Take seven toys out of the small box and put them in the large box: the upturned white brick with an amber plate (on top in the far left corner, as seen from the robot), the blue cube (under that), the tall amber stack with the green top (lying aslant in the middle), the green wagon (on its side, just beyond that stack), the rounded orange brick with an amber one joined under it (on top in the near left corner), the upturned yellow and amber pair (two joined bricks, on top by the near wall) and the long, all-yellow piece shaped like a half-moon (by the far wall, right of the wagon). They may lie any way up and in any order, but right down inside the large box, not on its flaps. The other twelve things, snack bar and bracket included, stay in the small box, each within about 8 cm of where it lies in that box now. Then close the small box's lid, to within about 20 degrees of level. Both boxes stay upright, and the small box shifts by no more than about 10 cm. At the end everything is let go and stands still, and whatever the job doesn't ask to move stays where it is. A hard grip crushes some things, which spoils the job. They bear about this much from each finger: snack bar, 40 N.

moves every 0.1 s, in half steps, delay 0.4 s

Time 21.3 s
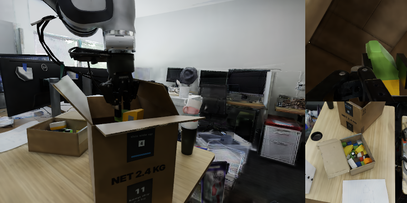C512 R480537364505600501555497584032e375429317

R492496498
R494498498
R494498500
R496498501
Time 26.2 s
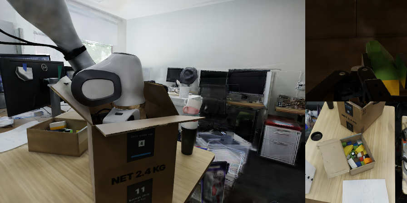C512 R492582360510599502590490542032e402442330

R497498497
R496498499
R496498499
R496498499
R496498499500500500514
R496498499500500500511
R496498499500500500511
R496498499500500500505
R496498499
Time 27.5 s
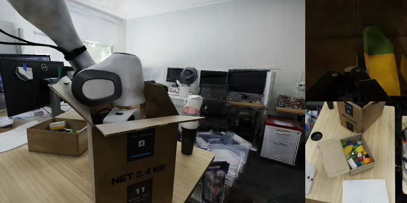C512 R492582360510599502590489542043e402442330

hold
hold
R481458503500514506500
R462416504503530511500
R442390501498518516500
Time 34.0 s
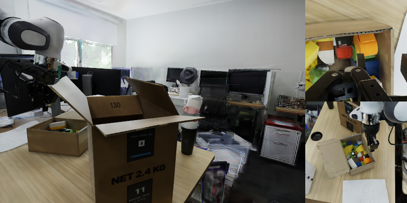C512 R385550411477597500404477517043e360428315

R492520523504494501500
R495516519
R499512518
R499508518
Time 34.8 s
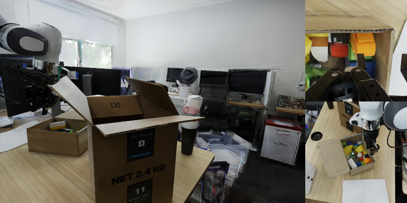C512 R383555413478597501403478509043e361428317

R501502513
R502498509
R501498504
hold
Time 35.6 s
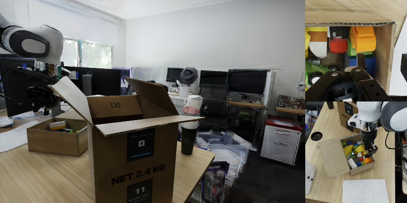C512 R383556415477597502403477509043e362428320

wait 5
R498526499
R498548501
R497564503501500498500
R498570506
R498564506
R499554504
R499544504
R499536504
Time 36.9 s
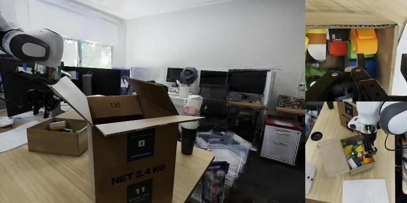C512 R382560415477597502403477509043e363429322

R499532504
R499530504
R499528502
R499528502
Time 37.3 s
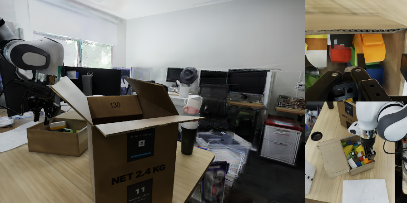C512 R382567416477597501403477509043e365430328

R499522502
R498518501
R498512501
R498510501
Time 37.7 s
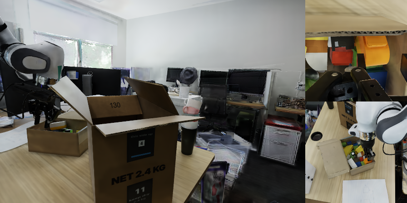C512 R382570416477597501403477509043e366430330

R499508502
R499508502
R498508501
R498506499
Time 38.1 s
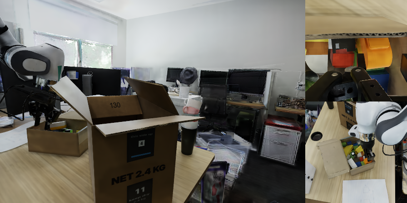C512 R382572416477597501403477509043e367431331

hold
hold
hold
hold
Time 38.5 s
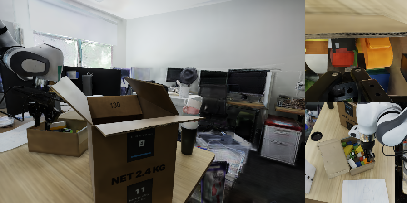C512 R381573416478597502403477509043e367431331

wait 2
R502504501
R501510502
R499514502
R499518502
R498520501
R498520501
R498520501
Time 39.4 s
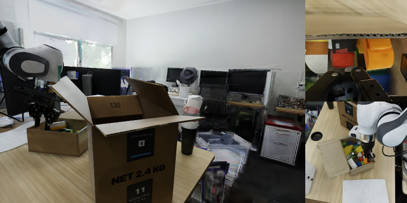C512 R382573416478597502403478509043e367431332

R498520501
R498520499
R499520498
R499514498
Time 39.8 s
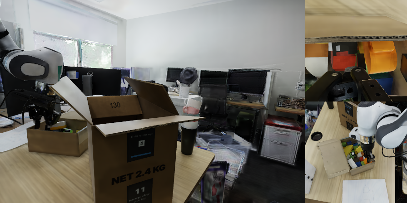C512 R381576416478597502403478509043e368432334

R498508499
hold
hold
hold
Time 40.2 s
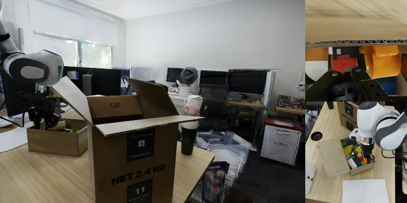C512 R381578416478597502403478509043e368432336

R499502502500500500460
R500502500500500500460
R500502500500500500460
R500502500500500500468
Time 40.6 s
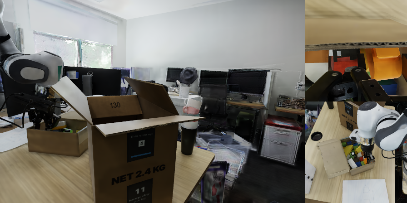C512 R381579416478597502403478509043e368432336

R500500500500500500469
R500500500500500500469
R500500500500500500469
hold
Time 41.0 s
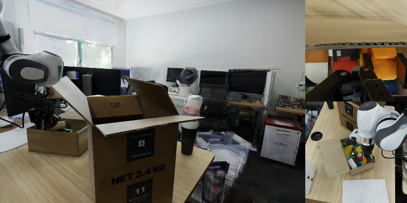C512 R381579416478597502403478509030e368432336

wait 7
R501490502
R501478502
R506442510
R510406515
R516362519
R523332516496504499490
R533318501488514499490
R528362489488514499490
R535368476482522499490
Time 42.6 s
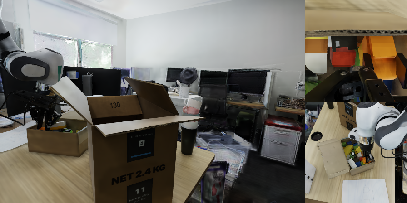C512 R381574418478597504403477508030e367432333

R543376464475532500490
R553366458467540499490
R558364453463546500490
R559368451459548499490
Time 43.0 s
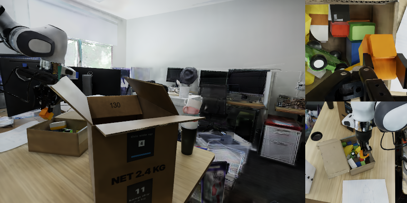C512 R385553422477597504403477512030e364429323

R557382449457550499490
R555392449455550498490
R553400448455550498490
R554406452455548498490
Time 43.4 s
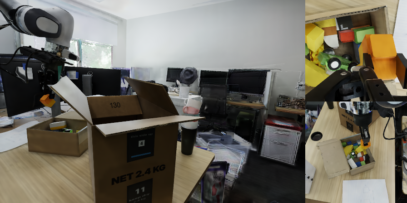C512 R391536418476597496407478531030e362428318

R557412455453550498490
R559416456453550498490
R565418457453550498490
R568420456455552496490
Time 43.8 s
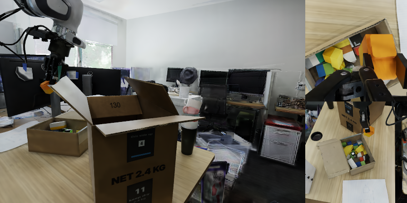C512 R397521412472595486417484554030e363428317

R574422456456554494490
R578424455458554493490
R585430452461556490490
R592436452464556488490
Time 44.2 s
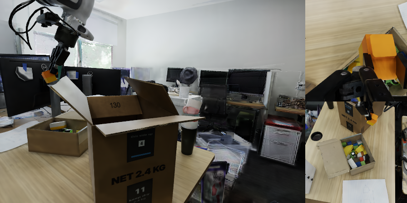C512 R403510406467591476432495573030e367429321

R569450460472542490490
R571460459474542489490
R574464454475544485490
R563470459477536486490
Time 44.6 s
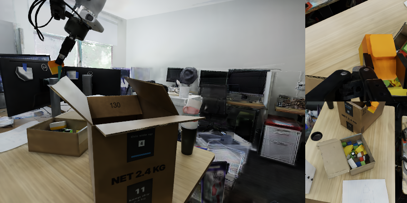C512 R413502401462588472453507588030e371430325

R569474452479540484490
R574480447480544482490
R564482453481538485490
R574490449484540483490
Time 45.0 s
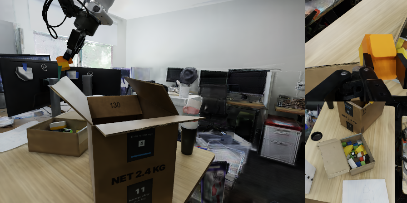C512 R424498398460588474471515595029e375430326

R580496449485544479490
R569498458487538480490
R571504453489542478490
R574510447490546477490
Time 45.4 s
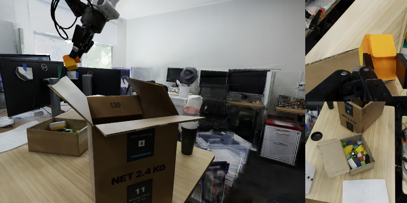C512 R432497392461589476488521597029e376431326

R559508451491538479490
R559512443491542479490
R560514437492546475490
R544508445493538480490
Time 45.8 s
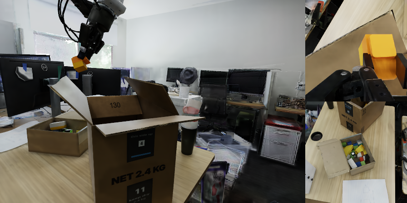C512 R443499388465591480507524597029e377431325

R545510440496542478490
R549512434496546476490
R557518426497552472490
R559522420500554471490
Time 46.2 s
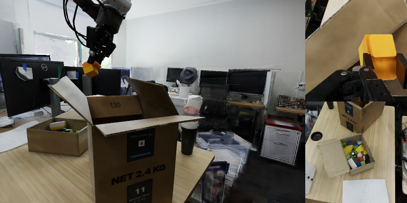C512 R453502383470594485527523593029e378430323

R536512435497542479490
R529512439499540479490
R525508447499538481490
R525510447499536481490
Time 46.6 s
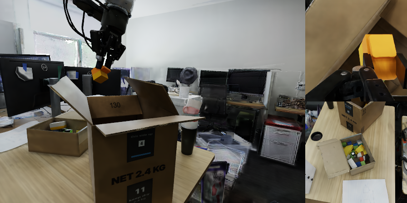C512 R462506377478597492547518586029e376430320

R515504452497528487490
R512504456497526487490
R511502459497524489490
R510502461497522489490
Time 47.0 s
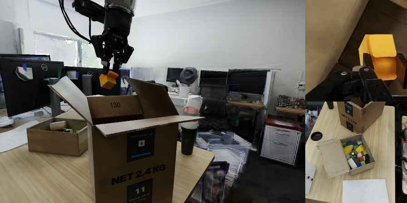C512 R469509371486599497563511577029e374429316

R510500463496520491490
R508500463496520491490
R507498465496520491490
R507498465496518491490
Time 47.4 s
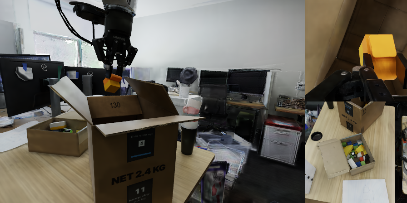C512 R473511368491600499571507570029e372428314

R505498466496518493490
R500496469495514495490
R497494472497510495490
R496492476497508497490
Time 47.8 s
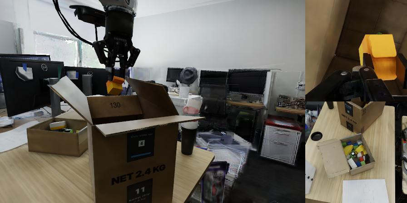C512 R475512366495600500576504565029e371428313

R494490476497508497490
R494490478495508497490
R494490478495508497490
R495492480496506499490
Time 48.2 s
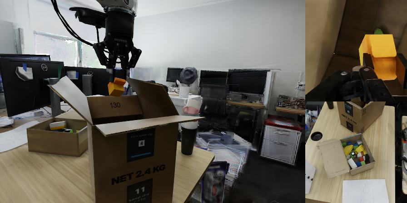C512 R476513365496600501578502563029e371428313

R495494486
R496498493
R497500497
hold
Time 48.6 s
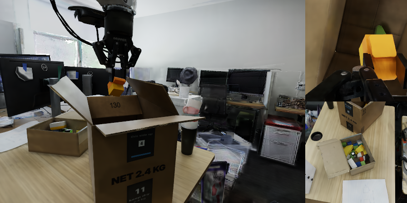C512 R476512363498600500579502561029e370428312

hold
hold
hold
R494530500501498502490
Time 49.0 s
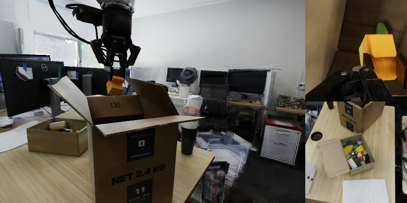C512 R475512362498600499580502560029e369428311

R489560501503496505490
R489586503505494505490
R494600509509492505490
R501606513513492506490
R506608516515494504490
R515606521516496502490
R520604524519498499490
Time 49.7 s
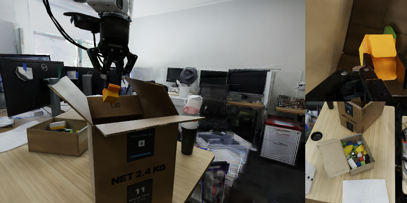C512 R473519361495600498580505560029e370428311

R528602528519500497490
R532602529519502497490
R533600530519506497490
R535602532519510497490
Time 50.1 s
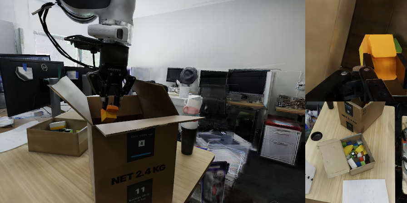C512 R472534362492600503579505562029e373428314

R535602532519518499490
R533602532519522499490
R538600535520532501490
R542596538520538501490
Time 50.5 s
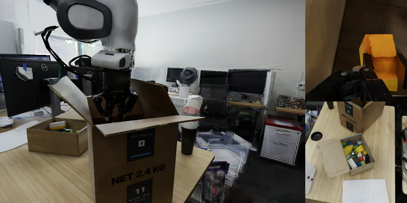C512 R474548366492599511580500560029e379430318

R537570531515528500490
R544560530514524495490
R550550530515522492490
R554546531515522492490
